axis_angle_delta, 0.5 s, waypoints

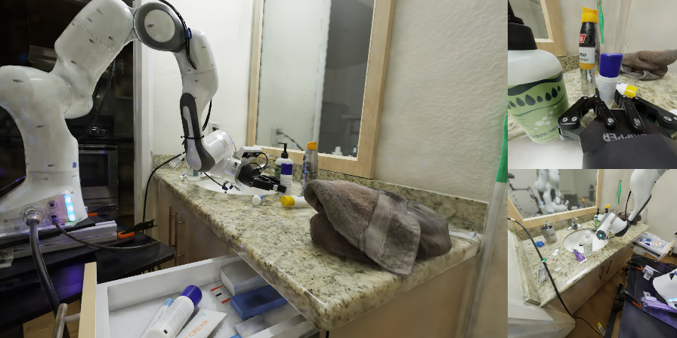R 502 -428 37, 15 -97 -17, -99 -15 2, 37. Camera -221 -821 208, 80 58 -14, 59 -80 6

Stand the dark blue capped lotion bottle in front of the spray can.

position: -0.2 0.1 -0.3; rotation: 0.89 0.37 -0.26 0.3; gripper: 6.0
